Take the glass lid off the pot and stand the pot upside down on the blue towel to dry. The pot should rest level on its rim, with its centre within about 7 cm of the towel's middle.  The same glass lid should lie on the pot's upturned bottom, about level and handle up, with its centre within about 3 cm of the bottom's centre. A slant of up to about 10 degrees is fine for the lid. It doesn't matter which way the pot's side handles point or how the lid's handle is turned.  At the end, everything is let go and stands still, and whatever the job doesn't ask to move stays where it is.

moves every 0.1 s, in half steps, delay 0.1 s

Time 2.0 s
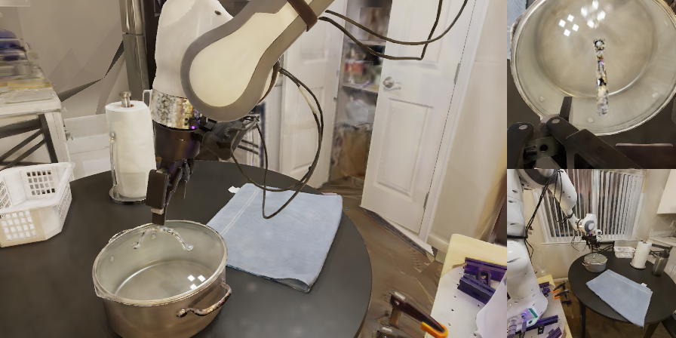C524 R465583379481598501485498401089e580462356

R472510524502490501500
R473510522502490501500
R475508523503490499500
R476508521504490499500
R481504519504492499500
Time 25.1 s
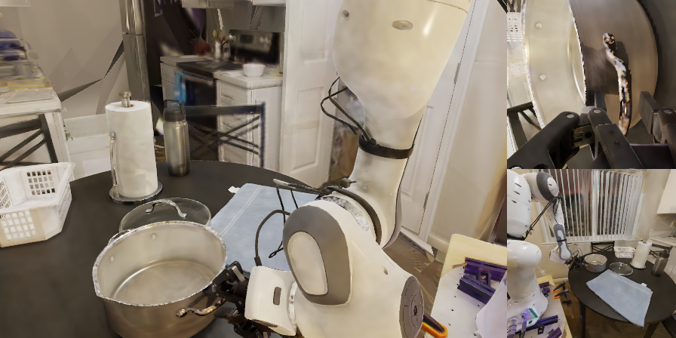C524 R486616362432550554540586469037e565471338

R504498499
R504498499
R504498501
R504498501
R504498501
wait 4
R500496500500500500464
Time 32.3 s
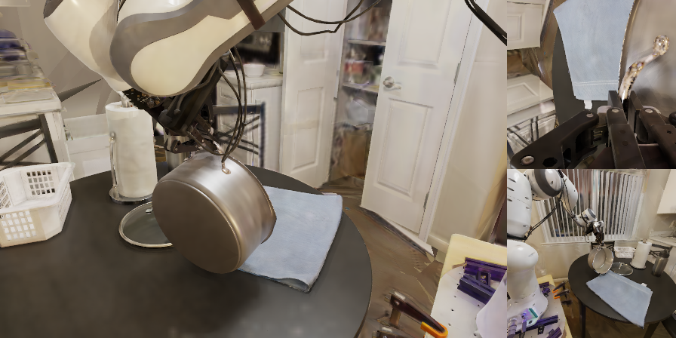C524 R484559407542573553455568442011e567469350

R496530524
R496530522
R495530520
R495530520
R495530520
R495530520
R495530520
R495530520
R495530520
R495530520
R509522522497500501490
R520514526492500506490
R540512548486500510490
R555512566478500515490
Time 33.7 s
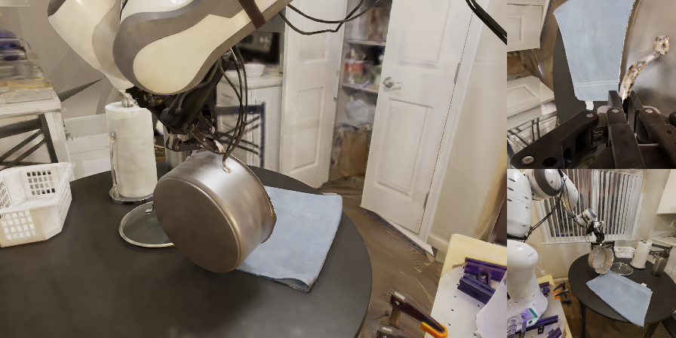C524 R485559409542574552453567442011e568468351

R551512561481498512490
R557514565478496513490
R559518566478494515490
R558518563478494515490
R565522568475494517490
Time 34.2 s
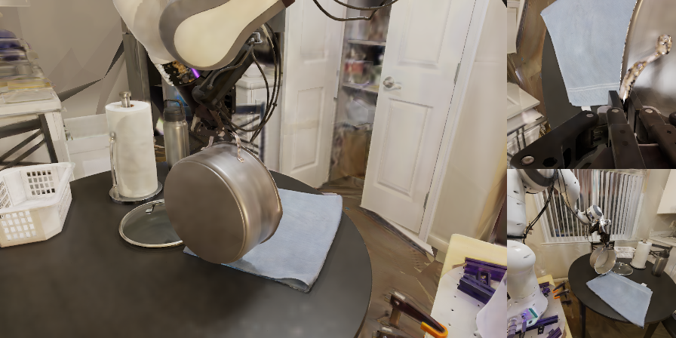C524 R493558421534584543446555436011e578463354

R566526570474494518490
R564526570474492518490
R564528570472492518490
R562530569474492518490
R557528565474492518490
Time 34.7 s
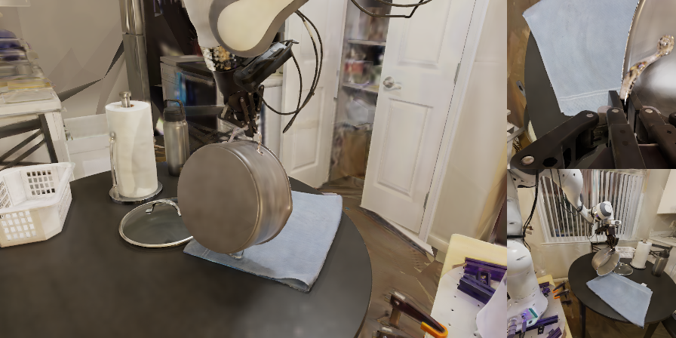C524 R505562435524593528440537429011e587460358

R554530564474492518490
R552530563476490519490
R548528562476490519490
R545530563478490520490
R543532569478490520490
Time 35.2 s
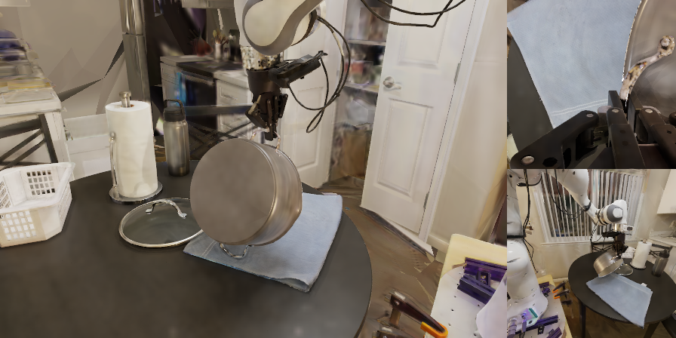C524 R516568446512599512436517425011e590459362

R539532569478490520490
R536538572478490520490
R533544573480490520490
R527544573480488520490
R524548576480488520490
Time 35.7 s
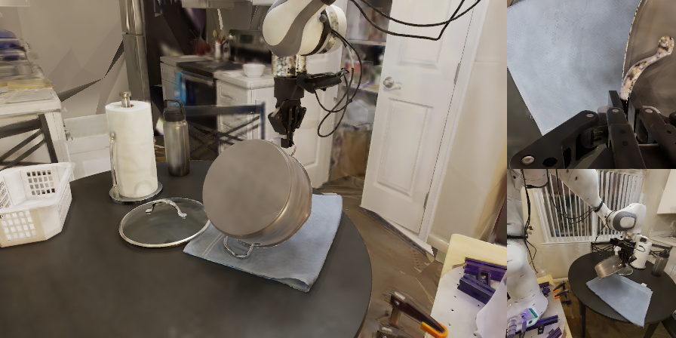C524 R527578455499600496434496425011e590461369

R521554578480488520490
R519554577481490519490
R518560574478490520490
R514562573478492520490
R511562570477492522490
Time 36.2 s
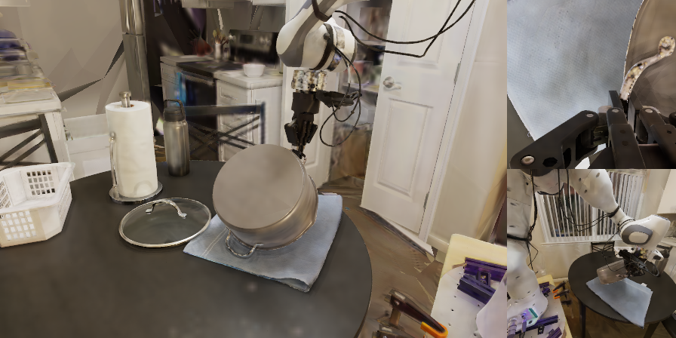C524 R534590464486597482437477426011e587468380

R508566567477492522490
R506570566477490524490
R503570563477490524490
R502574560477492524490
R500578559476492525490
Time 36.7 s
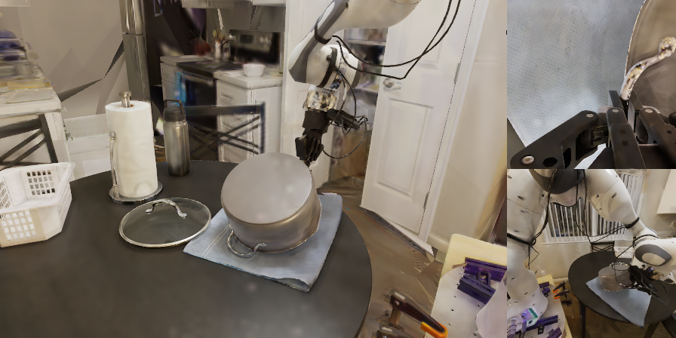C524 R540604471475591467440459431011e585479395

R496568554479492524490
R493568549480492525490
R490564545480492525490
R488556540483492524490
R487548538486492522490
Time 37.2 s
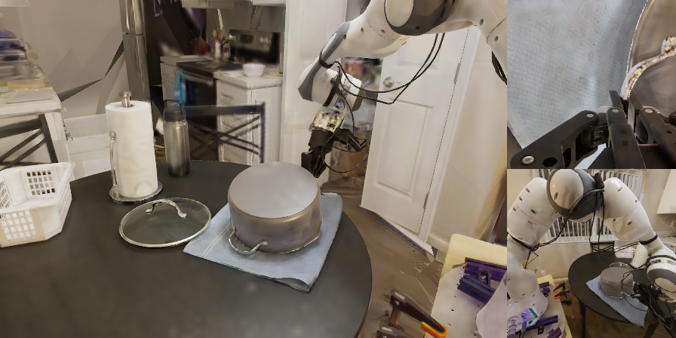C524 R543618475465582454445443439011e587494409

R486538533489492519490
R485528531491492518490
R484518528492492516490
R484510526495492515490
R486508522496494516490
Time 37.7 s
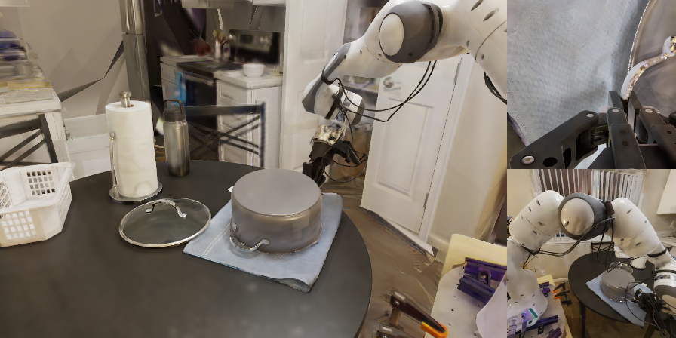C524 R543627477461576448449435444011e589506416

R488506521496494516490
R488506521496494516490
R489508519495494515490
R489502519497494514490
R489498517499494515490
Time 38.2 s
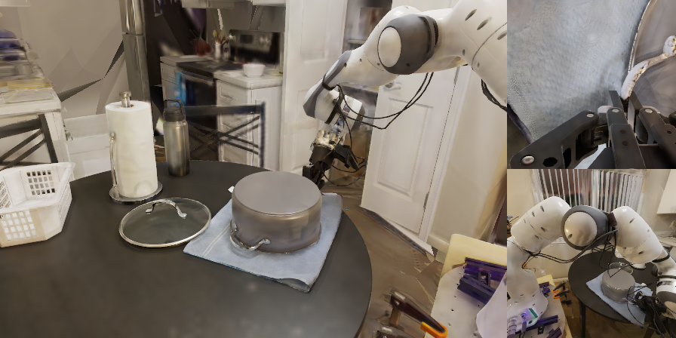C524 R543630478459573445451432446011e590511419

R488492517500494513490
R488490517502494511490
R488488517502494511490
R488488515502494511490
R491490514500494511490
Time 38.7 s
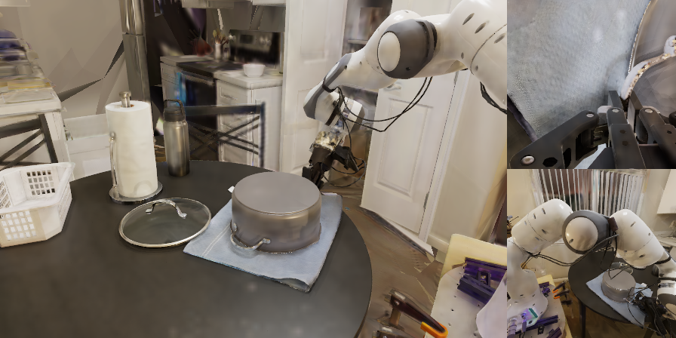C524 R542631479458572445452431446011e591513419

R495492509499496508490
R499496504
R498498499
R497498497
R498498495
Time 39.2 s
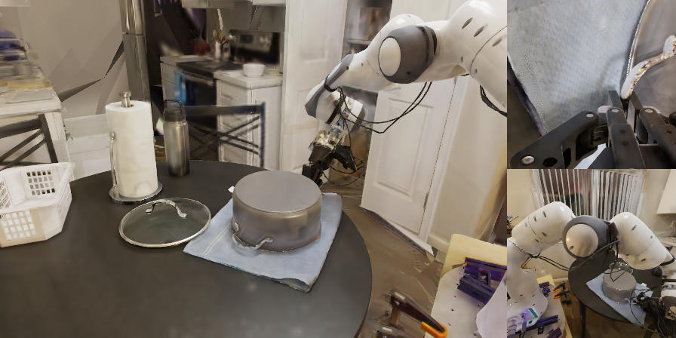C524 R542630481456570444456429445011e592515420

R498498495
R499498496
R499498496
R499498496
R499498496
R499498496
R499498496501500498519
R499498496501500498519
R499498496501500498518
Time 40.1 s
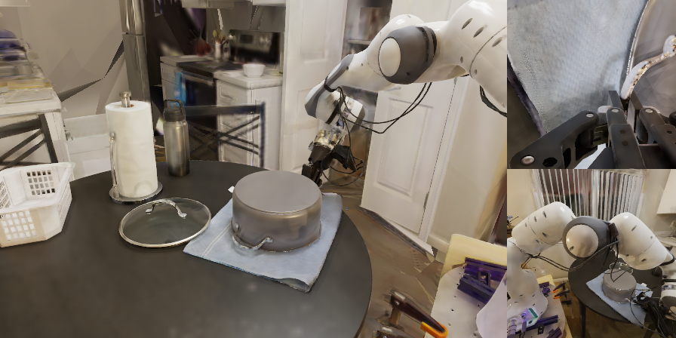C524 R542630481456570444457429445016e592516421

R499498496499500497510
R510488508
R519480519
R532450535503500497500
R544424550506500496500
